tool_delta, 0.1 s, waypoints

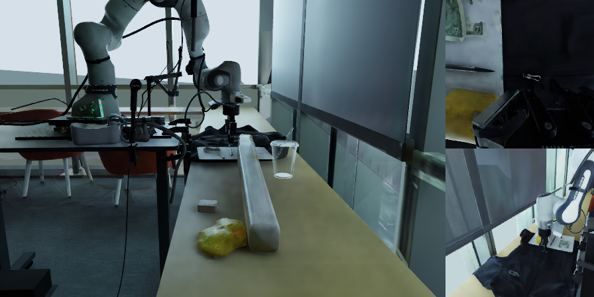R 36 319 1617, -1 100 0, -16 0 99, 32. Camera 365, 0 22 98, 100 0 0

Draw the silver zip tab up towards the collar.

R500502500500499499501
